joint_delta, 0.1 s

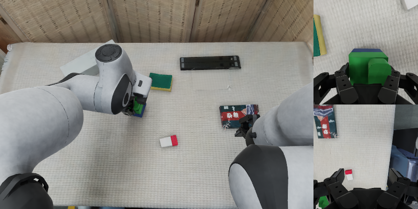R joints 3 -38 0 -152 4 114 46, 339 -217 298, 0 6 -100, -100 -2 0, 85. L joints -6 25 -9 -119 -3 145 48, 570 88 72, -1 -10 -100, -97 26 -2, 60. Camera 234 -12 857, 39 2 -92, 1 -100 -2

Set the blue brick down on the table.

R555608506545600567506500 L657381389423181415730460
